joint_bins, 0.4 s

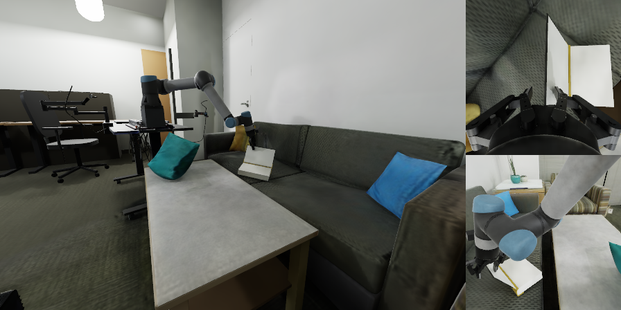R joints -141 -5 59 -158 -80 9, 515 649 136, 7 29 -95, 53 -82 -21, 50. Camera 1516 -378 422, -76 60 -24, 62 78 0

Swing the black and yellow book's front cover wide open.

133 132 123 126 119 131 151
